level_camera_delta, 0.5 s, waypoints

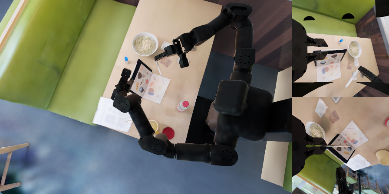R 73 1029 491, -57 82 3, -75 -51 -42, 5. L -114 1061 359, 6 83 56, 92 17 -35, 20. Camera 1290, 0 98 22, 100 0 0

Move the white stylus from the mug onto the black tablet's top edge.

R500500500500500500495 L402499334505469499499
